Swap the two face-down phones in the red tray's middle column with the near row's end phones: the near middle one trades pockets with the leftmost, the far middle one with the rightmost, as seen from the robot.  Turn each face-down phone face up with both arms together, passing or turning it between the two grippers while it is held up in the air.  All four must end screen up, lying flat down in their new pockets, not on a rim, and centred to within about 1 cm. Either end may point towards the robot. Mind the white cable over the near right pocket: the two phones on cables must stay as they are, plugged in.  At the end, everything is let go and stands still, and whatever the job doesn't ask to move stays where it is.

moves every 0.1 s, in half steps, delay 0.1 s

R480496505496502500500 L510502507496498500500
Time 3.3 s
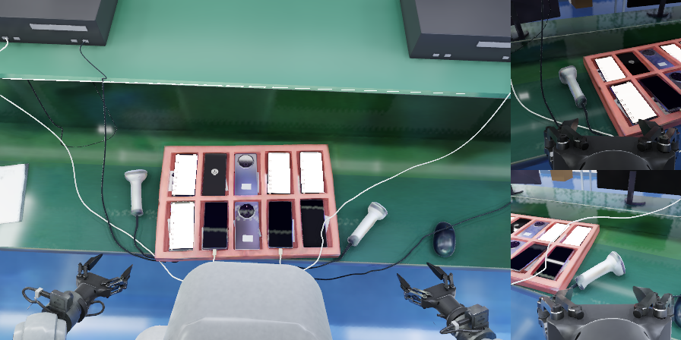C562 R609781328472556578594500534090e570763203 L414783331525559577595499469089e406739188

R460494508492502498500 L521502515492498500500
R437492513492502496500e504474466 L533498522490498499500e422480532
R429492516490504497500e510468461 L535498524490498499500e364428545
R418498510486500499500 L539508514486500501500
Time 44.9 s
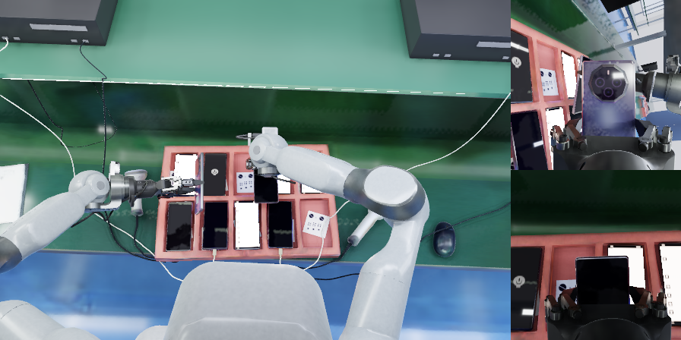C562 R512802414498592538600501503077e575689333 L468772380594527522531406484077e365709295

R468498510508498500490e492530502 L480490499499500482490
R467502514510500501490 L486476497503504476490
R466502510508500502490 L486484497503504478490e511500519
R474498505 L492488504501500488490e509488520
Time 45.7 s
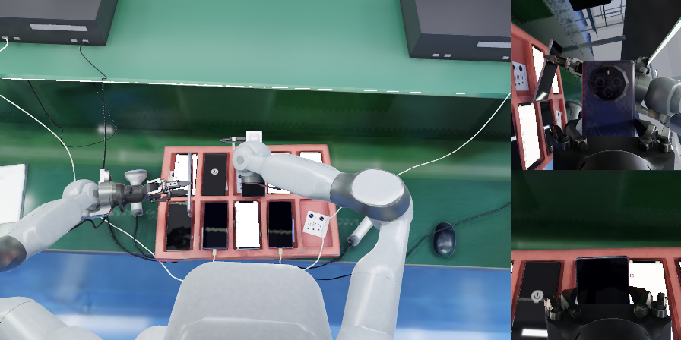C562 R503803418498588548600500504077e570696335 L463768377598504518507402484077e367711298

R486498507 L496492506502500492490e511492519
R488496507504500500490 L498490506502500492490e511488523
R486496507 L498490506502502494490
R486496505504500500490 L498488506504502492490
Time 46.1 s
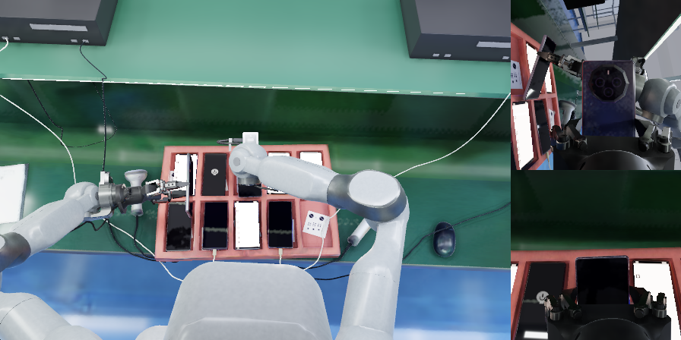C562 R500803419498587549600500504077e569698335 L463767376599499517501401485077e369711301

R490496504 L498490506504500494490
R496496502e504510498 L498494506
R498496502e506510498 L498492506e502490506
L498492508e502490506
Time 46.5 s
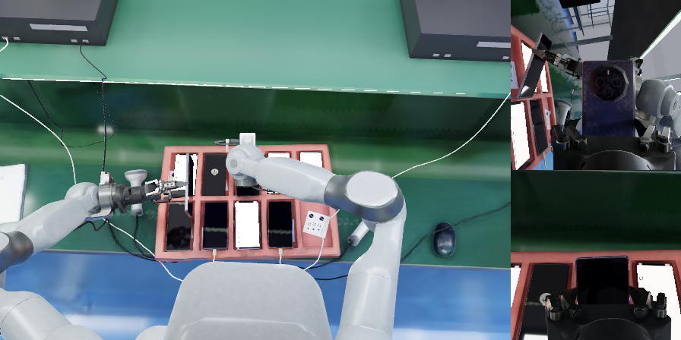C562 R499803419498586550600500504077e568699336 L463767376599496516498401485077e370712302

R500496502 L500490508
R502494504 L500492506
R502494502 L500494504
R500496502 L500496502
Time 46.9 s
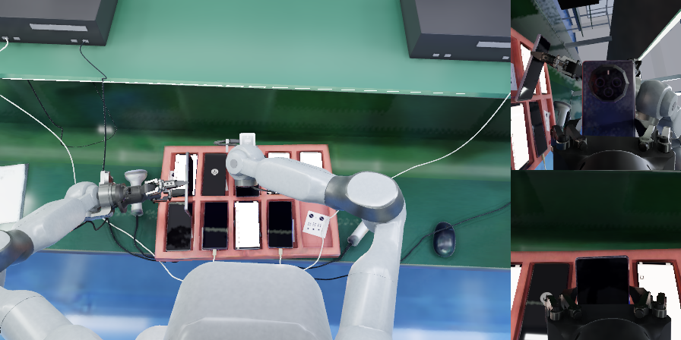C562 R499803419498586550600500504077e568699335 L463766377599495516498401484077e370711303

hold
hold
hold
hold
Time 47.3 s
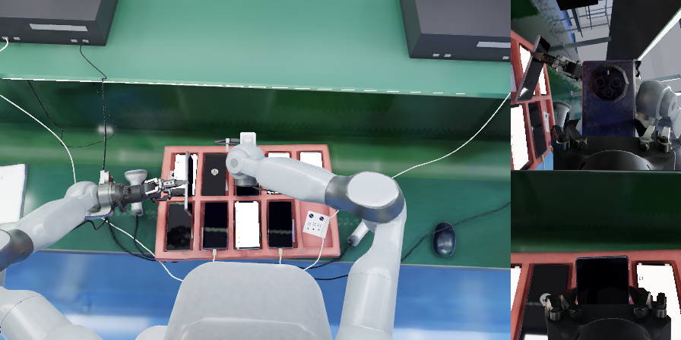C562 R499803420498586550600500504077e568699335 L463766377599495516498401483077e370711303

R500502506
R501506514
R499508520502502502490
R499512518
R499516510
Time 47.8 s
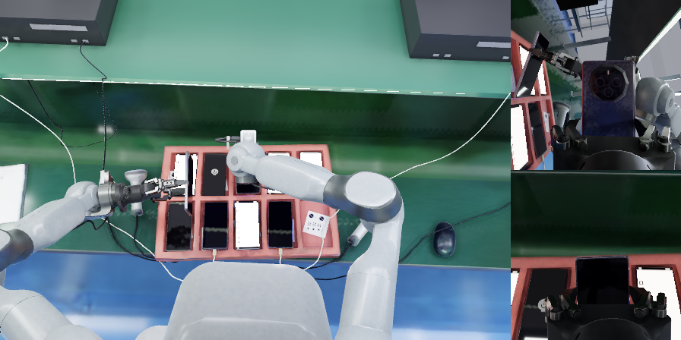C562 R499803423498586551600501503077e567700336 L463766377599495517498401483077e370711303

R498520502
R500520492e502524498
R501518488e506524496
R499518486
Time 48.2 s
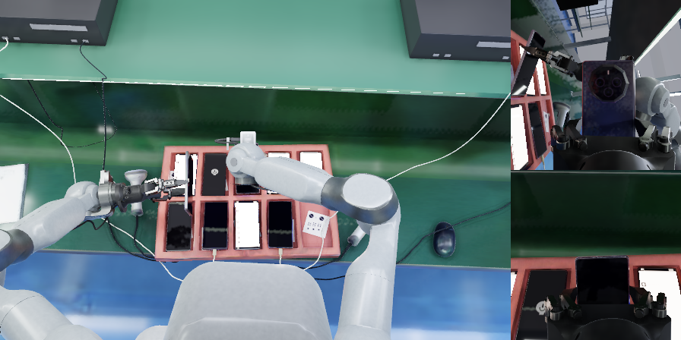C562 R499806423498586552600501504077e567703336 L463766377599495517498401483077e370711303

R500516492
R500516494
R502520492
R500524494
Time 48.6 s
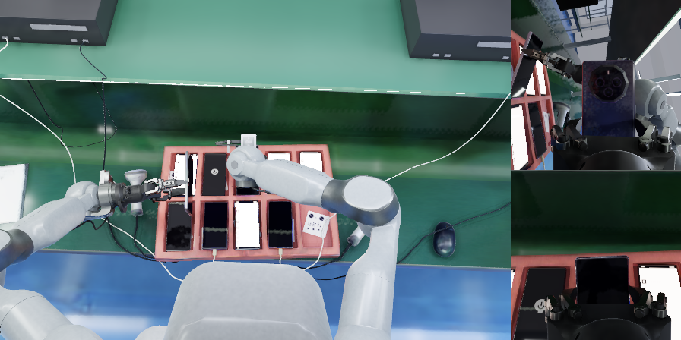C562 R499808423498585552600501503077e567705335 L463766377599495517498401483077e370711303

R500530498
R498532498e492528498
R498530500e492530496
R496528500
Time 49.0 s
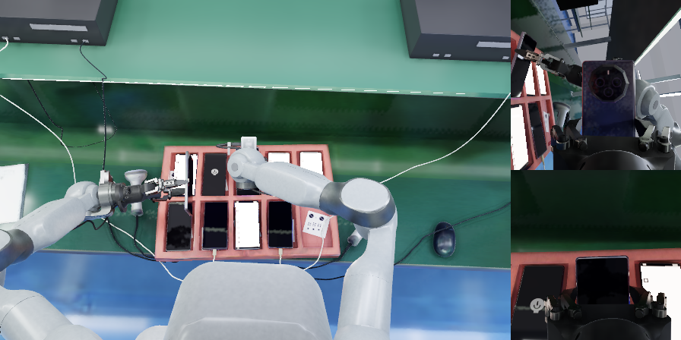C562 R499812423498585552600501503077e566708335 L463766377599495517498401483077e370711303

R496528500
R496528498
R496530496
R496532494
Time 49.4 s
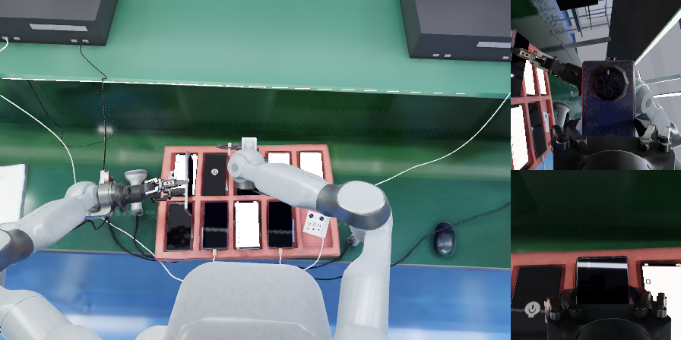C562 R499816425498585552600501503078e565711335 L463766377599495517498401483077e370711303

R496532494
R498532492
R498532492e494530494
R498528492e496530494
